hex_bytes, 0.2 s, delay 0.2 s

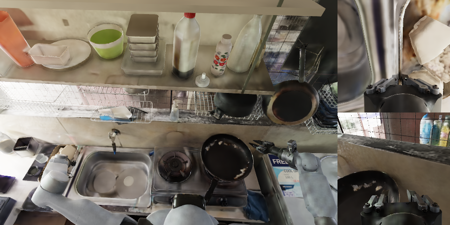R 537 942 603, -51 48 71, 83 8 55, 40. L -690 1205 596, -23 84 49, -96 -28 4, 7. Camera 1257, 1 74 67, 100 -1 0

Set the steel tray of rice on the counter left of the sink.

8008008008008008008E481B7EB827800800800FFF
